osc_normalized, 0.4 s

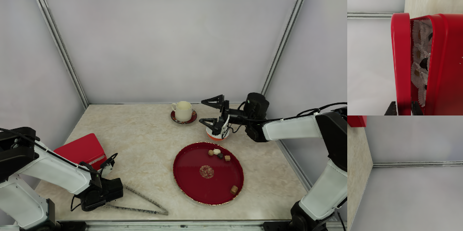R 350 -118 252, 25 97 0, 0 0 100, 90. L 214 363 87, 83 54 -17, -12 -12 -99, 15. Camera -166 0 666, 77 0 -64, 0 -100 -1

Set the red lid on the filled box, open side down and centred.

[0.000, 0.000, 0.000, 0.000, 0.000, 0.000, -1.00, -0.001, -0.007, -0.003, 0.007, 0.017, -0.003, 1.00]
